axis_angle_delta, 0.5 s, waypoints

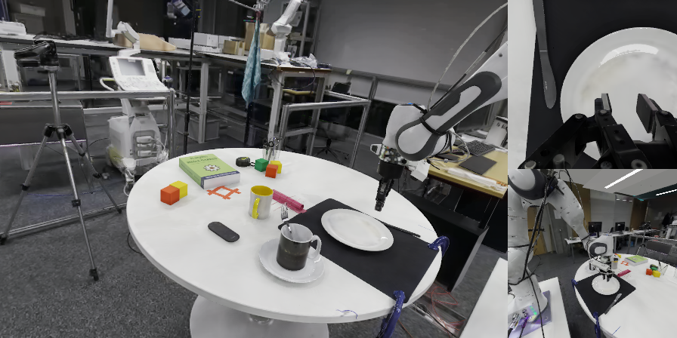R 496 -82 117, -1 -3 -100, -26 97 -2, 32. Camera 172 851 560, 66 -65 -38, -66 -74 11

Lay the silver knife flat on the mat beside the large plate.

position: -3.6 -11.5 -3.0; rotation: 0.43 -0.19 0.88 2.7; gripper: 3.2
